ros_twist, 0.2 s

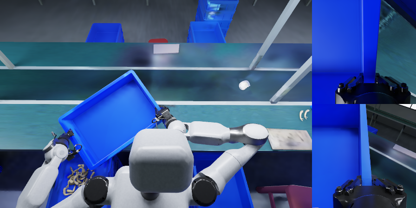R 520 -24 249, 81 35 -46, 51 -82 27, 17. L 380 539 177, 73 27 -62, -52 81 -26, 16. Camera -95 -22 1165, 57 0 -82, 1 -100 0

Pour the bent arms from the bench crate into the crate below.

right_twist: {linear: {x: 0.000, y: -0.048, z: -0.025}, angular: {x: -0.01, y: 0.18, z: -0.09}}
right_gripper: {position: 0.000}
left_twist: {linear: {x: 0.050, y: -0.034, z: -0.006}, angular: {x: 0.01, y: 0.15, z: -0.11}}
left_gripper: {position: 0.000}
